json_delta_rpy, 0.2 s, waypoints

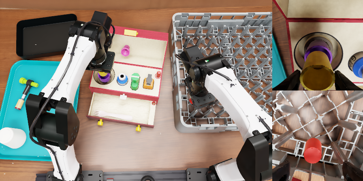R 278 -194 130, 3 -17 -98, -97 -25 2, 58. L 386 148 150, 5 -1 -100, -17 -98 0, 38. Camera 32 36 907, 33 -1 -94, -2 -100 1

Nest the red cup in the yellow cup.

{"right": {"grip": 0.66}, "left": {"position": {"x": -0.2, "y": 0.0, "z": -0.2}, "rotation": {"roll": 0.0, "pitch": 0.0, "yaw": -0.1}, "grip": 0.36}}
